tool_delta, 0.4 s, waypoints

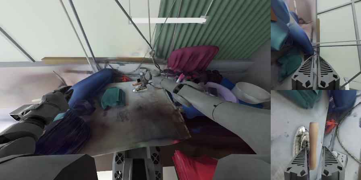R 65 649 713, -21 80 57, -29 -60 74, 74. L -387 328 306, -24 31 92, 0 -95 32, 17. Base. Head 0 47. Camera 754, 0 74 67, 100 0 0

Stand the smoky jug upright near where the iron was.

R502490502502500500501 L500500500500500500501 B500500500
